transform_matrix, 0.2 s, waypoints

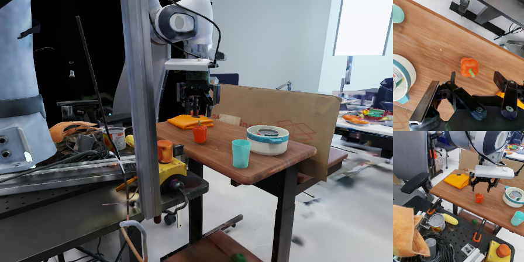R 482 -34 90, 0 1 -100, -48 88 1, 76. Camera 17 -674 268, 56 78 -28, 81 -58 0
matrix: -0.879 -0.477 -0.003 0.482 -0.477 0.879 0.005 -0.034 0.000 0.006 -1.000 0.090; gripper: 0.076

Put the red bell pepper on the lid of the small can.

matrix: -0.875 -0.485 0.001 0.488 -0.485 0.875 -0.008 -0.036 0.003 -0.008 -1.000 0.087
